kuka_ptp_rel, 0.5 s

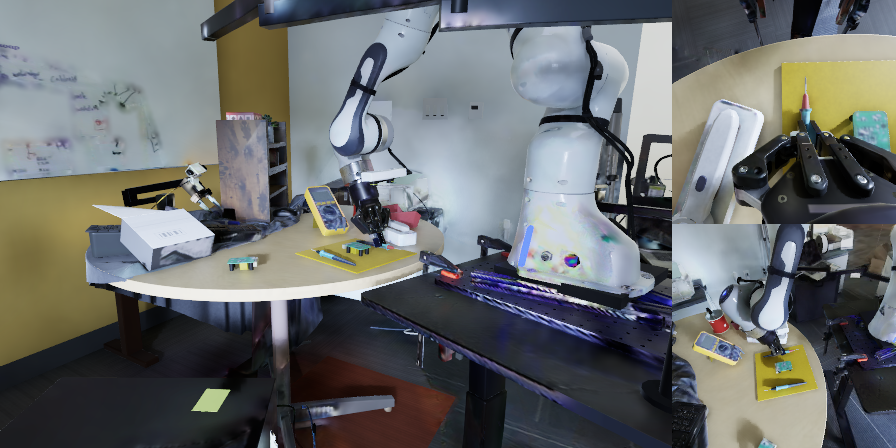R joints -1 33 2 -124 -6 133 2, 444 5 20, -39 -7 -92, -7 100 -4, 11. Camera -335 761 304, 77 -60 -21, -62 -79 -1

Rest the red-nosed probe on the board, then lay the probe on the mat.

PTP_REL {A1 -0.17, A2 -0.40, A3 -0.23, A4 -1.22, A5 -0.29, A6 0.93, A7 -0.07}
GRIP(36.4)
